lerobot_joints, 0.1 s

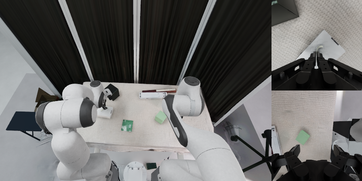R joints 0 -40 1 -153 1 112 45, 328 -242 310, -2 -1 -100, -100 -2 2, 85. L joints 9 11 -5 -143 2 153 11, 469 283 71, -1 0 -100, -81 -59 1, 3. Camera -83 -2 1145, 57 2 -82, 5 -100 1
{"right_j1.pos": 0.1, "right_j2.pos": -40.3, "right_j3.pos": 1.1, "right_j4.pos": -152.9, "right_j5.pos": 0.6, "right_j6.pos": 111.6, "right_j7.pos": 44.6, "right_grip.pos": 100, "left_j1.pos": 9.3, "left_j2.pos": 11.4, "left_j3.pos": -5.1, "left_j4.pos": -142.7, "left_j5.pos": 2.3, "left_j6.pos": 153.5, "left_j7.pos": 11.5, "left_grip.pos": 4}

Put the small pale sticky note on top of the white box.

{"right_j1.pos": 0.1, "right_j2.pos": -40.3, "right_j3.pos": 1.1, "right_j4.pos": -152.9, "right_j5.pos": 0.6, "right_j6.pos": 111.6, "right_j7.pos": 44.6, "right_grip.pos": 100, "left_j1.pos": 9.5, "left_j2.pos": 11.0, "left_j3.pos": -5.0, "left_j4.pos": -144.0, "left_j5.pos": 2.7, "left_j6.pos": 154.9, "left_j7.pos": 11.8, "left_grip.pos": 3}
